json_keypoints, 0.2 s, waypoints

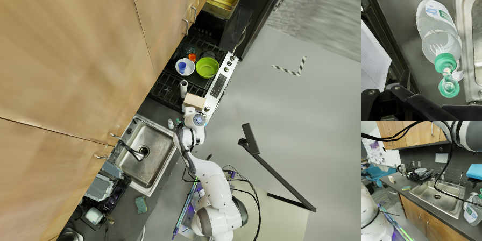R 345 -485 382, 31 -12 -94, 39 92 2, 89. Camera 247 -208 1466, 10 -25 -96, -93 -36 0
{"arm": {"points": [308.3, -470.8, 494.9, 324.0, -534.8, 380.8, 366.8, -434.7, 382.5]}}

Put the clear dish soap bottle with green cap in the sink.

{"arm": {"points": [314.0, -469.5, 470.8, 330.1, -535.6, 358.0, 373.5, -435.8, 358.2]}}
